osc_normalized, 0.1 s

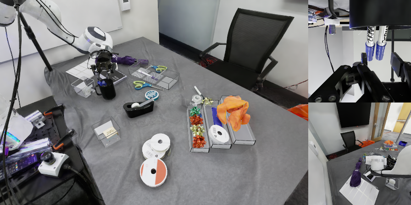R 445 45 154, -48 -85 -23, 87 -49 1, 44. Camera 268 -724 632, 39 62 -68, 82 -57 -6

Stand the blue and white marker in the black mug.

[0.072, 0.005, 0.042, 0.081, 0.016, 0.049, 0.46]
